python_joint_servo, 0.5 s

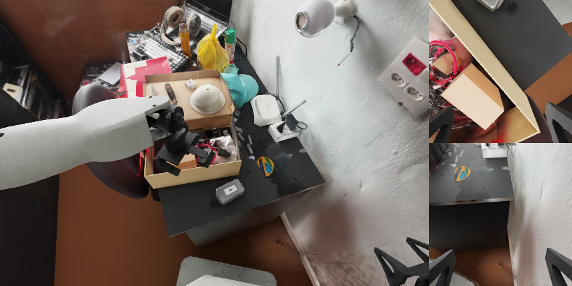R joints 46 -1 -37 135 2 -28 56, 271 -359 211, 75 33 -57, 40 -92 -1, 88. L joints 47 64 -69 -122 -16 38 79, 410 213 213, -2 -6 -100, -96 29 0, 89. Torso joints -241. Base. Head 10 59. Camera 150 70 790, 50 9 -86, 17 -98 0
right.servo_j([0.801, -0.021, -0.641, 2.364, 0.037, -0.487, 0.980])
right.gripper.move(0.088)
left.servo_j([0.812, 1.125, -1.196, -2.130, -0.278, 0.660, 1.385])
left.gripper.move(0.089)
torso.move(-0.241)
base.move(0.000, 0.000, 0.000)
head.move(0.177, 1.032)

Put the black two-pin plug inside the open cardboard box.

finish()
